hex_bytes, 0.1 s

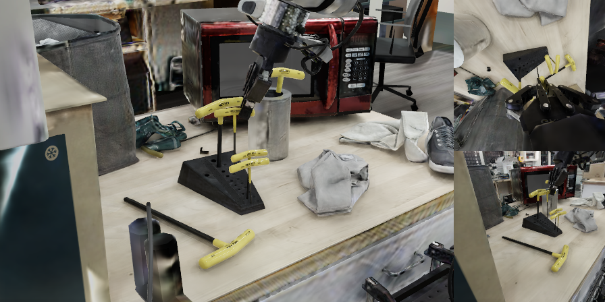R 35 347 994, -35 93 -10, 9 -7 -99, 12. Camera 533, 0 40 92, 100 0 0

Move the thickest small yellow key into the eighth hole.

7E18467E37B38136B0FFF
